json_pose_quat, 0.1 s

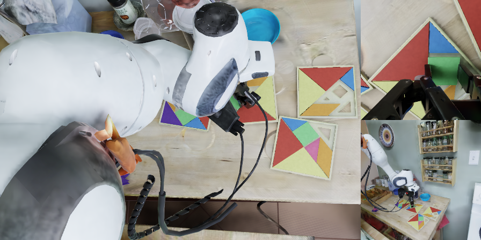R 454 -124 27, 0 0 -100, 64 77 0, 41. Camera 144 -205 856, 28 24 -93, 7 -97 -23
{"arm": {"position": [0.454, -0.124, 0.027], "rotation": [0.002, 0.342, 0.940, 0.000], "gripper": 0.041}}

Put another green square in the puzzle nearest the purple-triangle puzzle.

{"arm": {"position": [0.452, -0.124, 0.020], "gripper": 0.031}}
